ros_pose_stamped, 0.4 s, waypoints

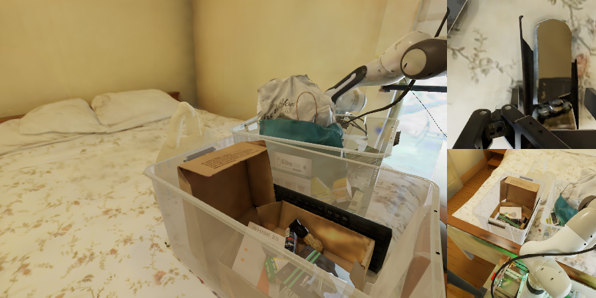R 636 -369 -30, 10 9 -99, 97 20 11, 74. Camera 176 765 449, 69 -59 -41, -66 -75 -2
pose: {position: {x: 0.6364, y: -0.3695, z: -0.0301}, orientation: {x: 0.631, y: 0.773, z: 0.065, w: 0.012}}
gripper: {position: 0.0744}

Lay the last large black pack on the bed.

pose: {position: {x: 0.6075, y: -0.3471, z: 0.1060}, orientation: {x: 0.627, y: 0.777, z: 0.011, w: 0.053}}
gripper: {position: 0.0740}
